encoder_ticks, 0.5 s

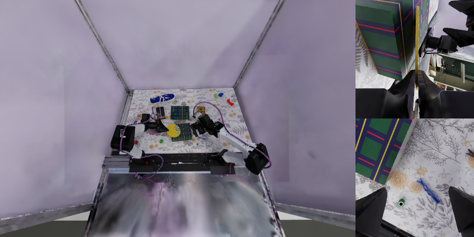R joints 39 66 45 -35 2 6, 214 -135 112, 47 33 -82, 54 -84 -3, 83. L joints -7 90 32 4 67 -39, 230 113 93, 12 -94 -31, 4 -31 95, 3. Camera -169 10 958, 50 2 -86, 0 -100 -2
2486,2793,2563,1653,2069,2113,83,1973,3077,2413,2099,2815,1609,3

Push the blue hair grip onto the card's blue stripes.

2264,2675,2403,1679,1747,1682,84,1973,3077,2413,2099,2815,1609,0
